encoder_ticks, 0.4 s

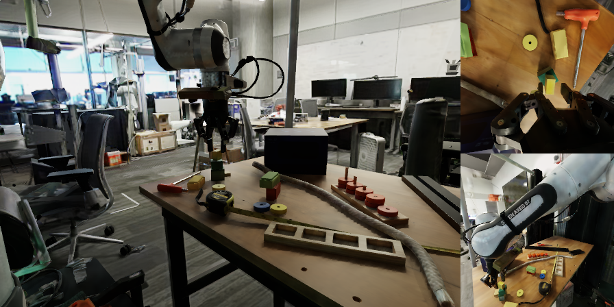R joints 16 28 17 -100 -9 126 12, 559 345 95, -2 -1 -100, -42 91 0, 35. Camera 61 -304 257, 63 75 -21, 76 -65 -3
2236,2367,2242,908,1947,3483,2183,35

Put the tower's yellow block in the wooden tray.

2234,2364,2240,885,1942,3516,2187,35
